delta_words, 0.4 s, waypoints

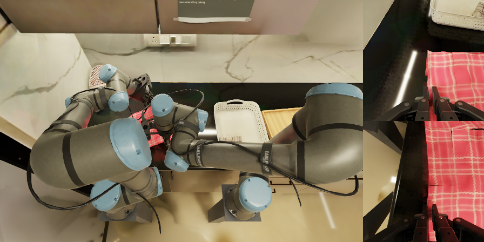R -65 844 388, -3 100 5, -24 -6 97, 9. L -128 843 597, 56 82 11, 23 -2 -97, 9. Camera 996, 1 86 50, 100 -1 0

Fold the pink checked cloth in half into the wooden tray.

R right 5 up 23 away 1 tipaway 0 close 9 L right 1 up 23 away 1 tipaway 0 close 9
